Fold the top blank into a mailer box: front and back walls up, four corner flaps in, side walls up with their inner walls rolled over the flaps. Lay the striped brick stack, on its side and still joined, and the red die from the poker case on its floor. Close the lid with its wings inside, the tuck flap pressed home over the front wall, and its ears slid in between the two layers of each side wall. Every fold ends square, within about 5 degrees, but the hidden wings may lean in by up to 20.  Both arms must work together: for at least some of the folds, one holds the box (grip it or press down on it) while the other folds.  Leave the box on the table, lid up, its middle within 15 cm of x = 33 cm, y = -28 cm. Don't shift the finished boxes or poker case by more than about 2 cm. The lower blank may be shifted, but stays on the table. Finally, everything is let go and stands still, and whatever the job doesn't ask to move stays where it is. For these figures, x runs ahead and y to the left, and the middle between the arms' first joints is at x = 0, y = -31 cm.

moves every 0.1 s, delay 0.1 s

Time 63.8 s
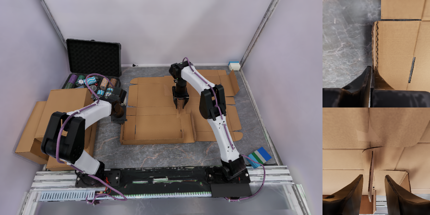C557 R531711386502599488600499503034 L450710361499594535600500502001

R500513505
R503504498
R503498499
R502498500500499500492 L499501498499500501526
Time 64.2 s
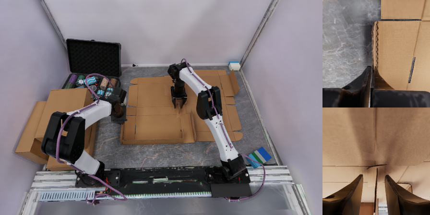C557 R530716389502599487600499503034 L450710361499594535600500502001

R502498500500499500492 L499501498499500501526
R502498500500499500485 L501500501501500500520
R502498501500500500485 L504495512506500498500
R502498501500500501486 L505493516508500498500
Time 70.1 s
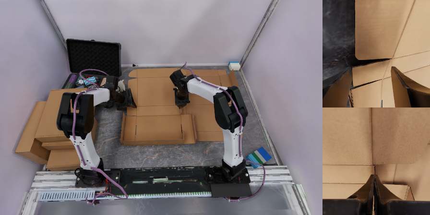C557 R532710386502595530600498502001 L461713387540583538589455502056

R499500502 L506488503
R499500502 L508483501
R498501502 L510478499
R498501502 L514473496
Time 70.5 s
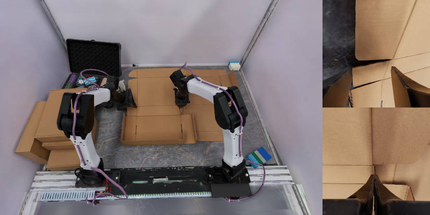C557 R532710386502595530600497502001 L461713387539584538590456503056

R498500502 L516468494
R498500501 L520464493503500498500
R496501501 L524463493503500497500
R495500501 L527467493502501496500
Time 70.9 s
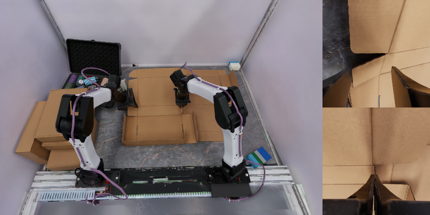C557 R533710386503595531600496502001 L463709385537584539591458504057

R497501501 L526471495502500497500
R502501499 L515477499
R504501499 L508479504502498499500
R505501499 L503480506503498500500
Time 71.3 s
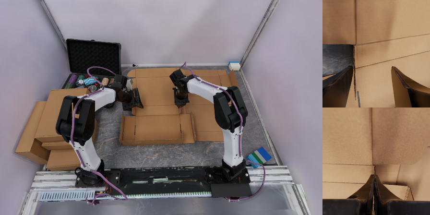C557 R531710386499595531600500504001 L471706382541583537590455502057

R504501499 L500480507504498500500
R504501499 L494467506504498501500
R505501499 L489454505503498501500
R505501499 L488452505504498501500
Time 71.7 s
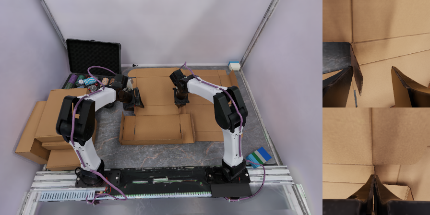C557 R530710386499595531600500503001 L472705382541583537589455502057

R504501499 L486454496504498500500
R504501499 L483464484503499501500
R503501499 L482476469501500505500
R502501498 L482485457502502509500
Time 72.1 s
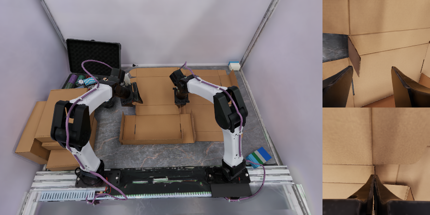C557 R531710387500595532600499502001 L471693382542581541589454501057

R502501498 L484495460500502510500
R502501498 L484501458500502512492
R501501498 L485503459501503513492
R501501498 L483505456501502514485
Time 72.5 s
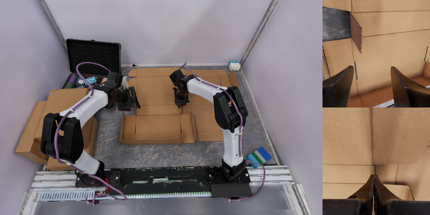C557 R531710386501595531600499502001 L469690370539583540591458499052

L482502454502502514485
L481501455504502515485
L481503457503501515485
L480504456502501515485
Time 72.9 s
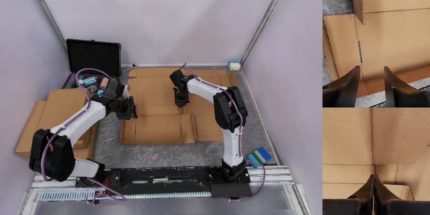C557 R531710386501595531600499502001 L468690357533585541594467493033

L479505456502500515485
L478506458501500515486
L478507455501499515488
L477506455501498516490
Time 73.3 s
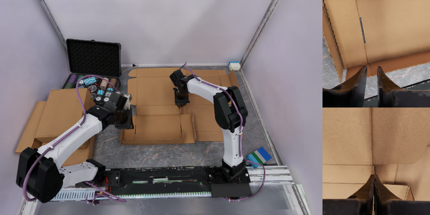C557 R531710386501595531600499502001 L467690343528586542596475487011

L477507457501497516493
L476509460501497517500
L474513464502496519500
L475522473502496518500
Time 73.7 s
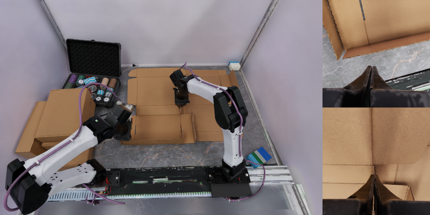C557 R531710386501595531600499502001 L466691330522588542597484481000

L476528483503495517500
L479535500503493513500
L484540511504494510500
L491534517505495506500
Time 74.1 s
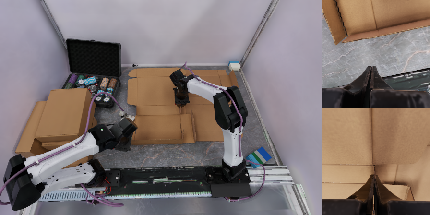C557 R531710386501595531600499502001 L463700322512591540598496480000

L496519525506496503500
L498505533507497501500
L498497537507498501500
L498496536506499501500
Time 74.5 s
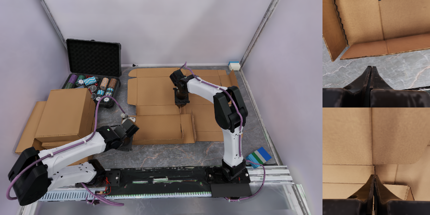C557 R531710386501595531600499502001 L462708325508592539599499483000

L504494533505501501500
L511490534505501500500
L518488533506502499500
L520488531506501499500
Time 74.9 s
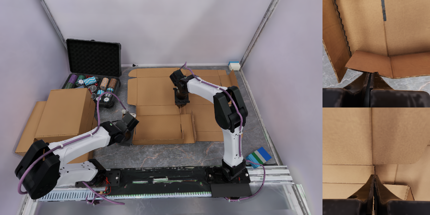C557 R532710386501595531600498502001 L462710333506592539599500484000

L515489524506500500500
L510489518505499500500
R499497499507500500500 L505474512506498500500
R499495497514500500500 L502460507507497500500
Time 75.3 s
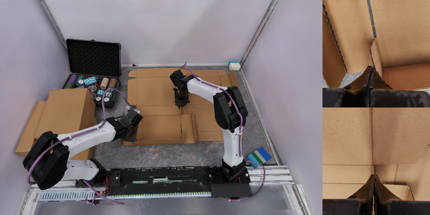C557 R532711386501595531600498502001 L466709337507591540599500483000

R499492498516500500500 L500456504507497501500
R498488497521500500500 L494453502510494501500
R496486503526501500500 L487456499510491503500
R496485504530501501500 L479462502511489505540
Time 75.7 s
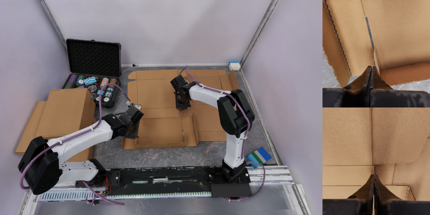C557 R533711382501591542600498504001 L470699338511588546598496483000

R495484504531501501500 L475465508513488504540
R495484506532502501500 L466476518514487504540
R495485505533502501500 L461485524515487504512
R495486505531502501500 L456494529514488504508
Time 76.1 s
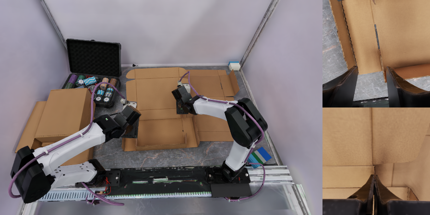C557 R533708379500577564600497504001 L466691339509583554599496490045

R496487504527502501500 L456502529513490506500
R496488505523502502500 L461503528511493505500
R496489505517501502500 L473499523510496505500
R496489502520501502500 L483496517508498504500
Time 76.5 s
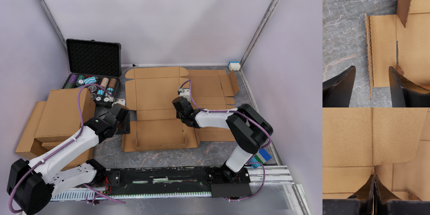C557 R533707378500560580600496503001 L455692345501579562600498500049

R496488498524501502500 L492495510506500503500
R496488495528501502500 L493495507504500503500
R496488493530501502500 L493497504503499503500
R497489496529501502500 L493497503503499502500
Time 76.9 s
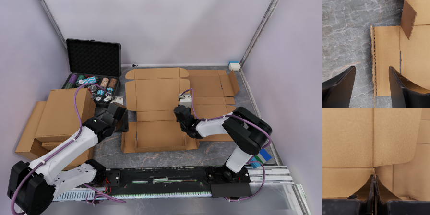C557 R532707376499542591600496503001 L453692348501577564600499500049

R497490498529502502500 L493497503503498502500
R497491498523501502500 L493498503503498502500
R498494496515501502500 L493498503502498502500
R497497495508500502500 L494500502501498502500
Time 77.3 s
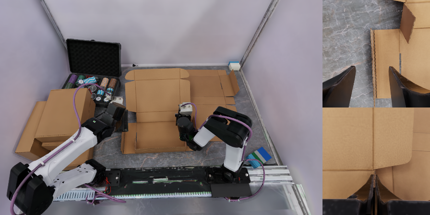C557 R532706375500519598600495501001 L453691348501576565600499500049

R497501494505500502500 L496500502
R497501497503500502500 L498500501
R498501498502500502500
R498501498
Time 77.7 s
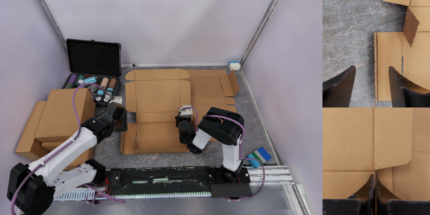C557 R532706374500514599600496500001 L452691348499575566600500501049

R497501498
R497501498
R497501498
R498501499
R498501500
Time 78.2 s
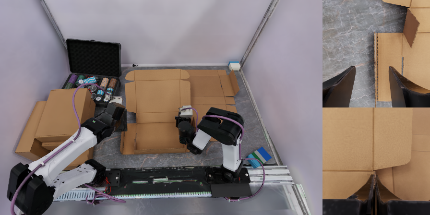C557 R532706374500514599600496501001 L452691348499575566600500501049

R498501500
R498501500
R498501500
R498501500
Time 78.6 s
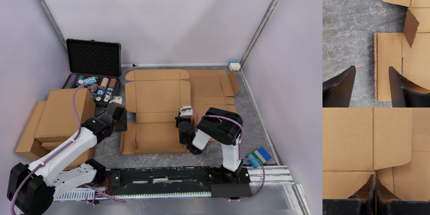C557 R532706374500513599600496500001 L452691348499575566600500501049

R498501500
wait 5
L511499509493500500500
L521499518486500500500
L532495527481500499500
L537492530479499498500
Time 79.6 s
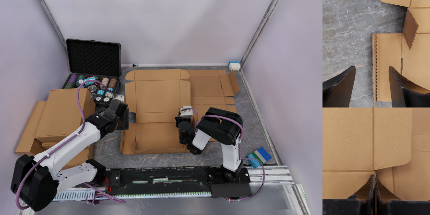C557 R532706374500513599600497500001 L454692352497580560600503501049

L536491523478499496500
L533488519478499496500
L526496512475499497500
L519504504473499498500
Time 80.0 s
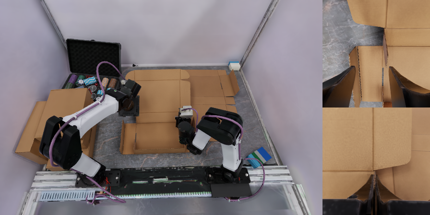C557 R532706374500513599600497500001 L464692363497589546600503501049

L511514497477499499500
L506521494483499499500
L503527494489499498500
L503531499494499498500
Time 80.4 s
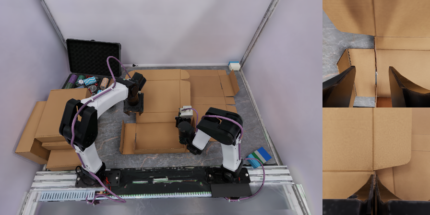C557 R532706374500513599600497500001 L468697367497596527600503502049

L503524500496499498500
L503516498497500498500
L504505498498500498492
L503499498499500497492
